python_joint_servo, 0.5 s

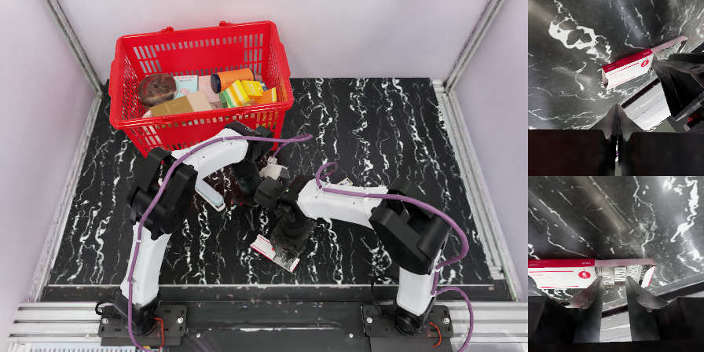R joints 53 107 68 -52 -1 87, 161 -26 23, -2 0 -100, -55 -83 1, 24. L joints -36 125 94 -71 28 2, 225 47 58, -41 -29 -87, -47 -75 47, 0. Camera -170 13 957, 51 1 -86, 0 -100 -1
right.servo_j([0.932, 1.865, 1.179, -0.900, -0.014, 1.515])
right.gripper.move(0.024)
left.servo_j([-0.631, 2.174, 1.643, -1.235, 0.495, 0.028])
left.gripper.move(0.000)

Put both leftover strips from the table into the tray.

right.servo_j([0.932, 1.868, 1.182, -0.908, -0.009, 1.515])
right.gripper.move(0.037)
